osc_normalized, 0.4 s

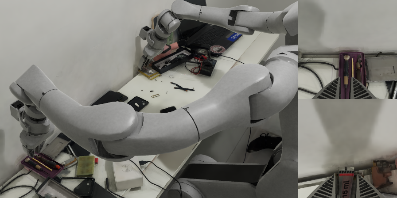R 704 -334 39, 46 -9 -88, -19 -98 0, 35. L 648 400 111, 38 0 -93, -1 -100 0, 16. Camera -79 780 926, 43 -64 -63, -83 -55 -1

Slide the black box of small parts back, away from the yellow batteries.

[-0.034, 0.010, 0.266, 0.000, 0.000, 0.000, 0.40, 0.000, 0.000, 0.000, 0.000, 0.000, 0.000, 0.70]
